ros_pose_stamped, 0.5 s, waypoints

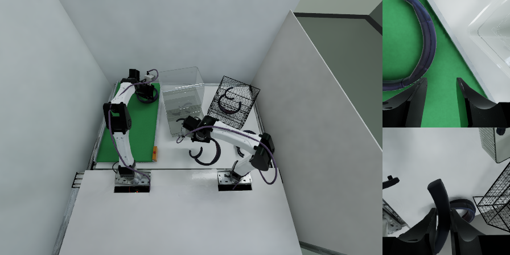R 188 -123 175, 29 -4 -96, 95 -14 29, 14. L 528 245 120, 45 -41 -79, -54 -83 12, 34. Camera -164 1 964, 47 -4 -88, -2 -100 4
right_pose: {position: {x: 0.1880, y: -0.1234, z: 0.1747}, orientation: {x: 0.749, y: 0.646, z: 0.097, w: 0.112}}
right_gripper: {position: 0.0143}
left_pose: {position: {x: 0.5278, y: 0.2450, z: 0.1201}, orientation: {x: 0.913, y: -0.248, z: 0.289, w: 0.147}}
left_gripper: {position: 0.0341}

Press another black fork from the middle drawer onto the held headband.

right_pose: {position: {x: 0.1556, y: -0.0831, z: 0.1757}, orientation: {x: 0.791, y: 0.450, z: 0.288, w: 0.297}}
right_gripper: {position: 0.0000}
left_pose: {position: {x: 0.4044, y: 0.2184, z: 0.2505}, orientation: {x: 0.912, y: -0.296, z: 0.232, w: 0.162}}
left_gripper: {position: 0.0342}
